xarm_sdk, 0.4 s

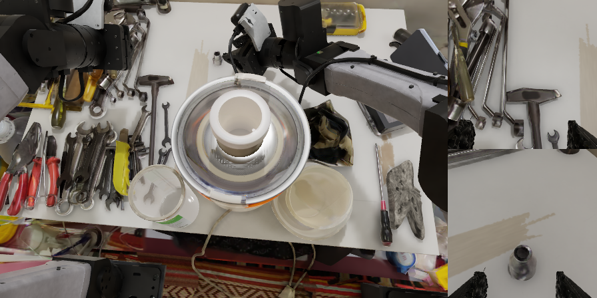R 500 108 69, 37 80 -47, 90 -43 -1, 42. L 406 309 186, 62 -1 -78, 0 -100 0, 56. Camera 86 67 600, 32 7 -94, 9 -100 -4
right.set_servo_cartesian([499.6, 108.1, 68.5, -178.3, -61.6, 63.1])
right.set_gripper_position(377)
left.set_servo_cartesian([405.7, 309.4, 185.7, 179.7, -38.6, 0.0])
left.set_gripper_position(506)

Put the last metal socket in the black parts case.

right.set_servo_cartesian([504.9, 112.1, 75.9, -180.1, -63.3, 65.1])
right.set_gripper_position(387)
left.set_servo_cartesian([405.7, 309.3, 186.0, 179.7, -38.6, 0.0])
left.set_gripper_position(511)
